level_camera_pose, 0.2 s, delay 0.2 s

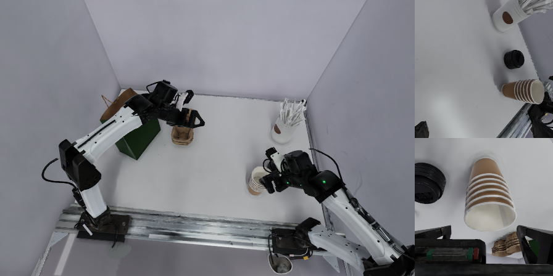R 269 791 339, -32 83 45, -86 -5 -51, 93. L -36 694 519, 69 69 21, 69 -55 -47, 93. Camera 986, 2 84 54, 100 -3 0
R567698335468583545414495449093 L491674380569569521569445453093

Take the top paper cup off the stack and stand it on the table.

R567699333468582547417499444093
